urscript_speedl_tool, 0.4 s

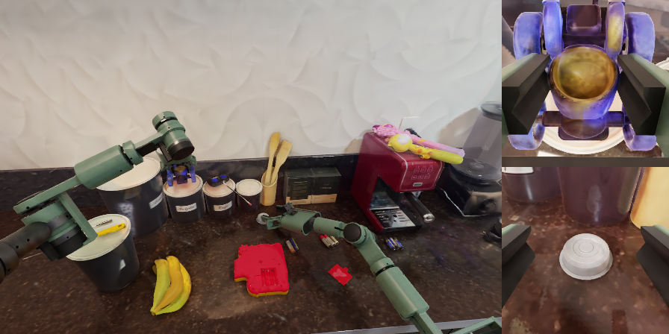R 66 631 680, -63 39 67, 73 0 68, 65. L -264 458 736, -18 77 61, 96 0 28, 43. Base. Camera 690, -1 53 85, 100 1 0

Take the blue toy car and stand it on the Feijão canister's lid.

speedl(in_tool([-0.013, 0.005, 0.006, -0.01, -0.01, 0.01]), a=5) # right
rq_move(32) # right
speedl(in_tool([0.006, -0.003, 0.001, 0.02, 0.00, -0.02]), a=5) # left
rq_move(255) # left
set_base([0.000, 0.000, 0.000])
